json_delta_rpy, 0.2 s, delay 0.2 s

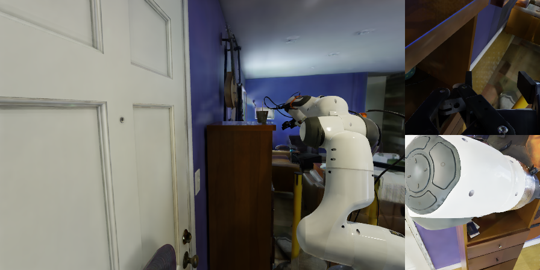R 795 244 -34, 67 57 -46, 68 -72 10, 58. Camera -625 97 100, 87 48 -13, 48 -88 -3

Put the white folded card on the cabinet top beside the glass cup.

{"arm": {"position": {"x": -0.4, "y": 8.5, "z": -25.6}, "rotation": {"roll": 1.2, "pitch": 2.2, "yaw": 3.1}, "grip": 0.55}}
